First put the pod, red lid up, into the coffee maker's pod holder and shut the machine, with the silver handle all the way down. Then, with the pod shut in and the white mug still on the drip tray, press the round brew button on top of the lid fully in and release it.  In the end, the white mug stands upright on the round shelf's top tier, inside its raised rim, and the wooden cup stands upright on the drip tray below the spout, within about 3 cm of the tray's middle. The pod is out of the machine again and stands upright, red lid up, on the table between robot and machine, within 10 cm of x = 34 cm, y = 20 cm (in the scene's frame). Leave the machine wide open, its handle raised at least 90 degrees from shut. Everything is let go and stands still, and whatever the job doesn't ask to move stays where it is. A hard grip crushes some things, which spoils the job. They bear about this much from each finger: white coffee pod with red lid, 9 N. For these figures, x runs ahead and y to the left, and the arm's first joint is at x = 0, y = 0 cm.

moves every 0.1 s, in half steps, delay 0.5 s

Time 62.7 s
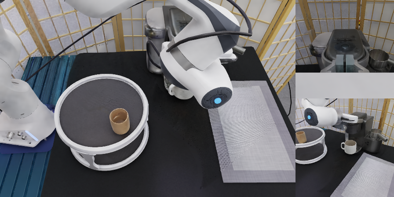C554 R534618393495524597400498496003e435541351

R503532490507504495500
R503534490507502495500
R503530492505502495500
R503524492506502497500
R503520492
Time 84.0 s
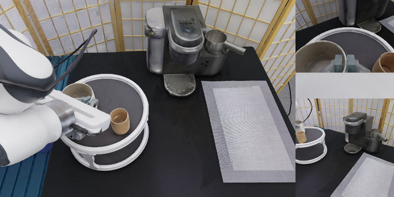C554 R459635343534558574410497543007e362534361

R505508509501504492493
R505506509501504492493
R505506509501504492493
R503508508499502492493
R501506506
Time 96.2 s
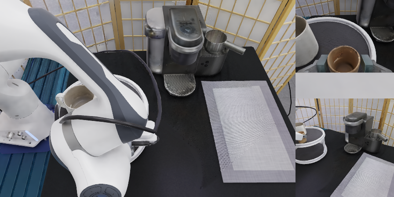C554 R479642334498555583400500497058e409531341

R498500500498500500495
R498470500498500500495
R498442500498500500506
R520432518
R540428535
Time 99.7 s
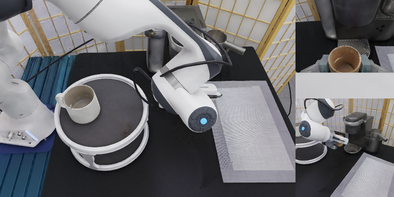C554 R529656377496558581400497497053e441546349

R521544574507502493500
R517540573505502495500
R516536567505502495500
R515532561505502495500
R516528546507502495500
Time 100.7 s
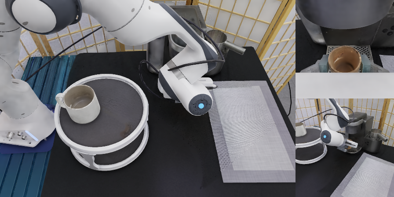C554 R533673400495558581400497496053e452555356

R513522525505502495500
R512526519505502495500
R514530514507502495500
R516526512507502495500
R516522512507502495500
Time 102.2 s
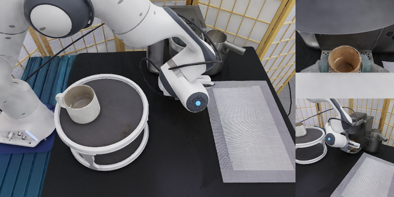C554 R534678406497556583400500497053e455559358

hold
hold
hold
R500500498498500500520
R500500498498500500520
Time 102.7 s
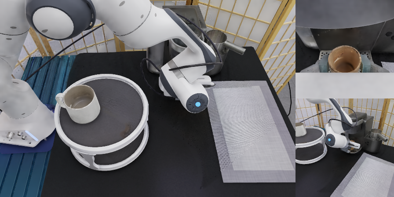C554 R535678406498556583400500497054e456560358

R498500500500500500511
hold
hold
hold
R497494478
R497490454
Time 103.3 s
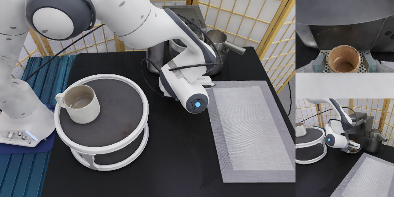C554 R535678406498556583400500497072e456560357

R495480428
R493470410502498502500
R490440398510496503495
R489412393516494502495
R488376415525494503468
R483352442529494503470
R479338472532494502460
R473334493533494504468
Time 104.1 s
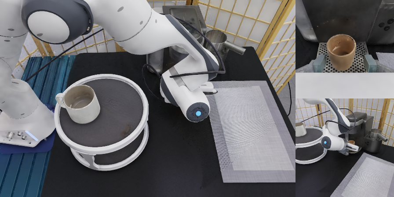C554 R536677395500554584400500500071e455559353

R474358515527494505479
R476382531521498508494
R476416539513500509500
R477440541509500509500
R476452533503500508500
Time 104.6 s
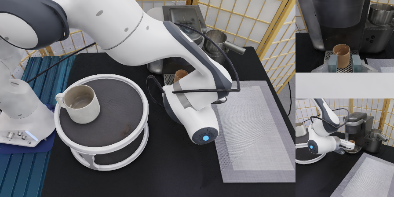C554 R537654383499535594400502498011e450554345

R475454527501500508500
R478438517495502507500
R477424509491502507500
R477402511483502506500
R475388513477502507500
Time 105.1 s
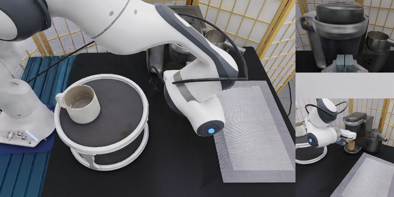C554 R537640389498526596400503497001e445549345

R472388521464500506500
R471390528454500505500
R470400536448500504500
R469410540444500503500
R469418546444502503500
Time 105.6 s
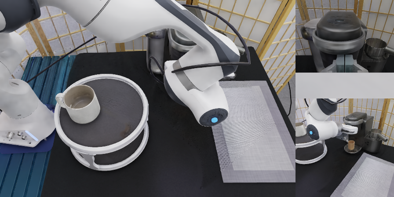C554 R537629390498529596400502498001e440545347

R472426552444502503500
R474432568452502502500
R479436579458502501500
R484450566470502502500
R488456570470502502500
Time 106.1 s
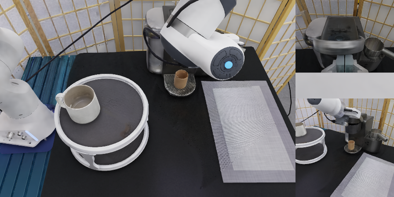C554 R537614395498556583400501497001e428537352

R490460570470502502500
R491464561474502501500
R492466565474502501500
R493472561476504501500
R495476557478504501500
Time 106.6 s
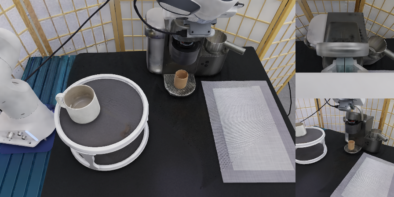C554 R534606407498574567400501496001e420534357

R496480553480504500500
R499484538484502500500
R502488534486502500500
R504490532488504501500
R504492532488504501500
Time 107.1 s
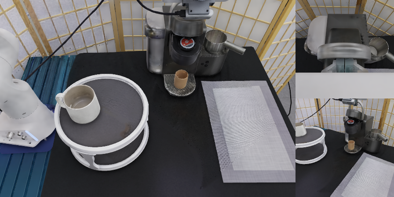C554 R533602418498583556400500496001e419534360

R504492534488504501500
R504494536488504501500
R504494536490504501500
R504494534490504501500
R505494526492504501500
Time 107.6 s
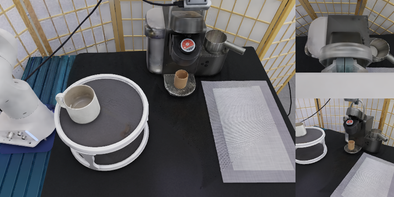C554 R532602422498587550400500496001e419534361

R504492520494504501500
R506492517494504501500
R506492515494504501500
R506492515494504501500
R504492514
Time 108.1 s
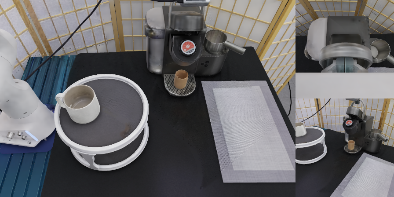C554 R532602425498588547400500495001e420534362

R503492512
R503494506
R501494506
R499494506
R499494506
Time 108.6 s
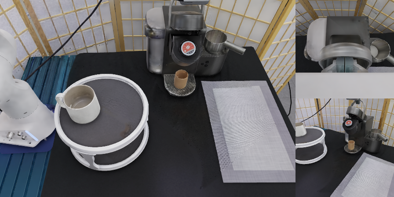C554 R533602427498589545400499497001e421535363

R501474472504500500506
R501452437508500499506
R501452407512500501521
R494462386516498502519
R486476383518496502509
R480496384518496500520
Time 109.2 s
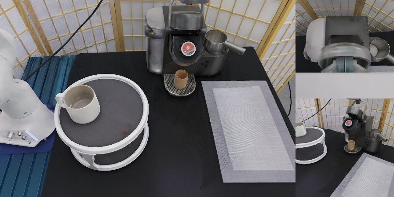C554 R533602427498590544400499498001e421535362

R475512388518496500519
R470520401516496500509
R465538410512496501515
R464552416510496501514
R463556426510496501506
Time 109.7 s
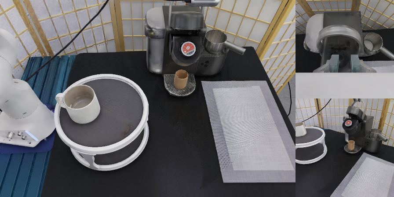C554 R537595412499587550400500499032e421534359

R465566428510496499514
R471572427510498499514
R477572428510498497506
R481572444508500497506
R483568462508500497506
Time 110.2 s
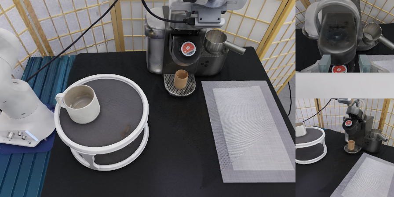C554 R538601399499584553400499499054e421534357

R485560476508500497500
R486544482508500497500
R484534488507500495500
R485528492507500495500
R483526496505500495500
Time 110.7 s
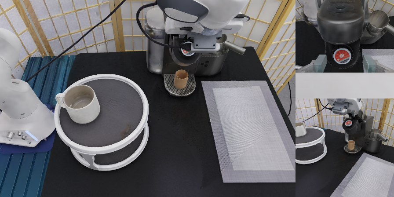C554 R536614389497583555400498498072e422534355

R484526498505498495500
R484526500505498495500
R484528500505498495500
R486528498506500497500
R485522494506500497500
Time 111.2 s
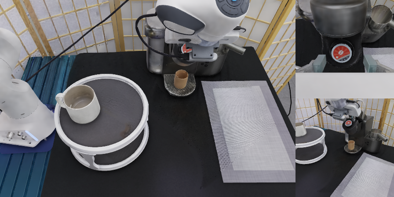C554 R536620389497583556400498498072e424535355

R485516490506500497500
R486512488505500495500
R486510488505500495500
R484510488505500495500
R484508486
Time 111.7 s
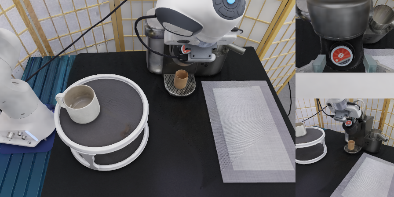C554 R536623391497583556400498497072e424536355

R486504486
R488496487
R491490493
R492488497
R494490501
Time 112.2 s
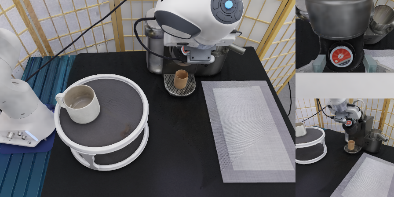C554 R535625391498582557400499497072e425536355

R496494502
hold
hold
R502504502
R502504502
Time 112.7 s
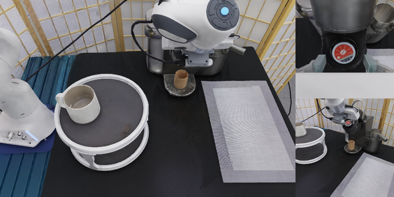C554 R534624389499582558400500497072e424535355

R502502502
R502502502
R502502502
R502502502
R502502502
R502502502
R502502502
R502502502
R502502502
R503512508
R504520514
R504520514
R504522516
R506522513
R506522513
R505518509
R505518509
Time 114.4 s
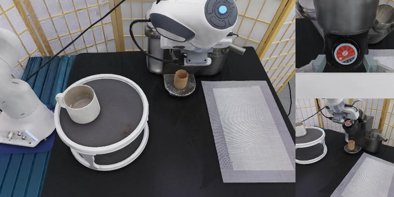C554 R533625390498582558400499497072e423535355

R505518509
R505516509
R505512507
R504508503
R504506502
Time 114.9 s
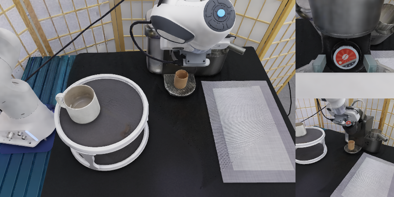C554 R533628393497582558400499497072e425536356

R504506502
R504504502
R502504502
hold
hold
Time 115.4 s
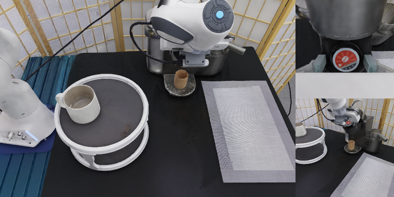C554 R533630393497582558400499497072e425536356

hold
hold
hold
R500500498500500500475
R500500498500500500475
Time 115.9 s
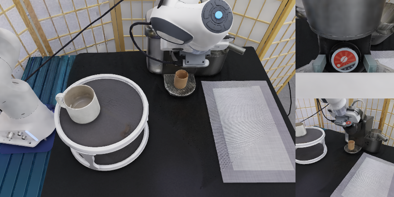C554 R534630394498582557400500498072e425536356

R500500498500500500487
hold
hold
hold
R501486488
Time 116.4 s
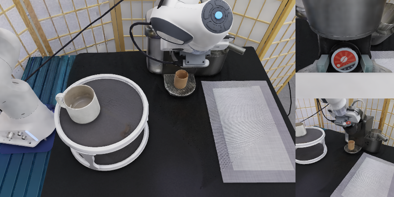C554 R534630394498582557400500497049e425536356

R499474478
R500456464
R500438450
R500418432
R496404420
R492422436
R489446459496496502500
R486472482494496503500
R485486492495494505500
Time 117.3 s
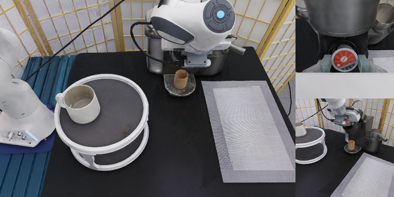C554 R535626390499581559400500498049e424535355

R487490491495494505500
R487490491495494505500
R491488493494496503500
R495488495
R496490497
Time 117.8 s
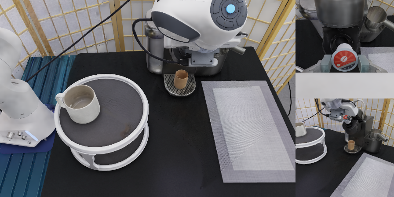C554 R536617383501580560400502500049e421534353

R498492496
R498496496
hold
hold
hold
